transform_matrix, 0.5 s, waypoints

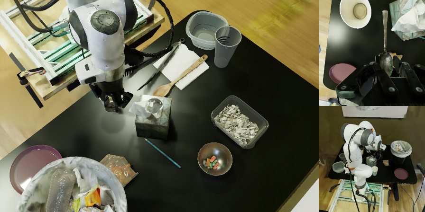R 392 -163 222, 6 -14 -99, 91 42 0, 36. Camera 863 -366 1168, -35 30 -89, 64 77 0
matrix: -0.419 0.906 0.065 0.392 0.895 0.424 -0.139 -0.163 -0.153 0.000 -0.988 0.222; gripper: 0.036

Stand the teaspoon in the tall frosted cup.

matrix: -0.558 0.774 0.299 0.421 0.684 0.633 -0.364 0.029 -0.471 0.002 -0.882 0.286; gripper: 0.000
